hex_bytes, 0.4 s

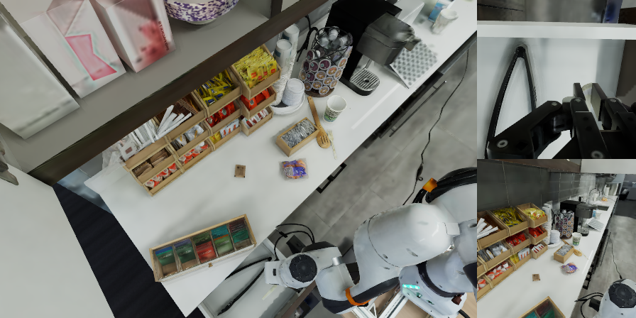R 172 1072 30, 1 100 -3, 68 -3 -73, 14. Camera 1037, 0 90 44, 100 0 0

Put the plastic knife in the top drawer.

80983EB2B81680B7F9FFF
